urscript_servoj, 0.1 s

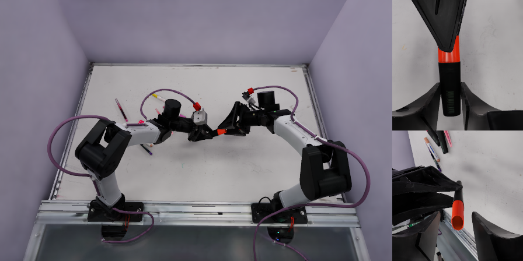R joints 12 86 53 -18 -45 37, 292 -102 143, 26 78 -57, -1 -58 -81, 46. L joints -34 104 51 27 53 21, 286 -48 113, 0 -96 -27, -100 0 0, 26. Camera -157 2 954, 48 1 -88, 1 -100 0
servoj([0.2111, 1.5092, 0.9192, -0.3192, -0.7907, 0.6403]) # right
rq_move(123) # right
servoj([-0.5989, 1.8132, 0.8961, 0.4753, 0.9174, 0.3647]) # left
rq_move(179) # left

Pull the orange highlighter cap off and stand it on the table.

servoj([0.2163, 1.5153, 0.9138, -0.3033, -0.7874, 0.6463]) # right
rq_move(173) # right
servoj([-0.6016, 1.8077, 0.8912, 0.4703, 0.9102, 0.3605]) # left
rq_move(255) # left
